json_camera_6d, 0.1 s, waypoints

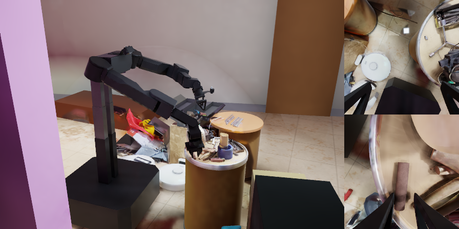R 136 245 1812, 7 81 58, 98 -17 11, 31. L 208 -55 2069, 31 89 33, 3 34 -94, 99. Camera 869, 0 -94 -34
{"right": {"position": [0.136, 0.245, 1.812], "rotation": [-0.192, -0.563, 0.804, 0.979, -0.171, 0.113], "gripper": 0.031}, "left": {"position": [0.208, -0.055, 2.069], "rotation": [0.951, -0.300, -0.077, 0.031, 0.340, -0.940], "gripper": 0.099}}

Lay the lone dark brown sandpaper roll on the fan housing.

{"right": {"position": [0.134, 0.249, 1.814], "rotation": [-0.186, -0.568, 0.801, 0.981, -0.152, 0.120], "gripper": 0.031}, "left": {"position": [0.208, -0.054, 2.069], "rotation": [0.953, -0.295, -0.072, 0.034, 0.340, -0.940], "gripper": 0.100}}
